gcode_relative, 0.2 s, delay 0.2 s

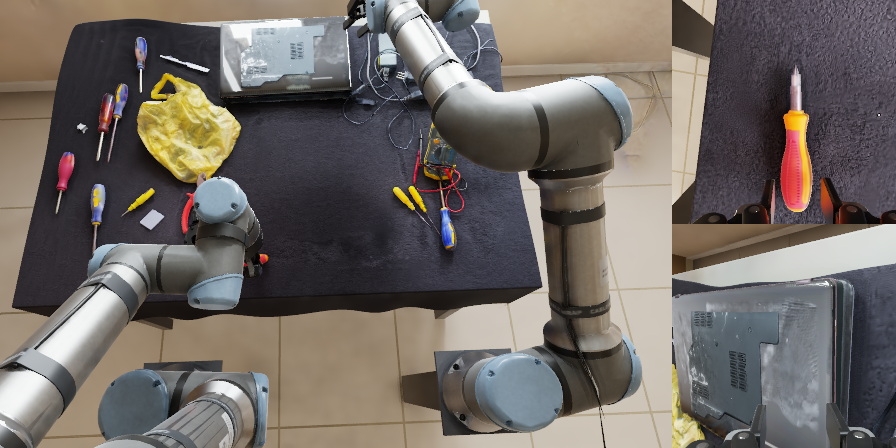R 850 -91 115, 5 65 -76, 5 -76 -64, 45. L 293 153 41, 0 0 -100, 98 18 0, 36. Camera 23 -15 953, 35 -1 -94, -4 -100 0

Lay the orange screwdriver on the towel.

T1 G91 G1 X0.0 Y0.0 Z0.0 A0.0 B0.0 C0.0 S45.3
T2 G91 G1 X-0.5 Y-0.1 Z-2.9 A0.0 B0.0 C0.0 S32.0
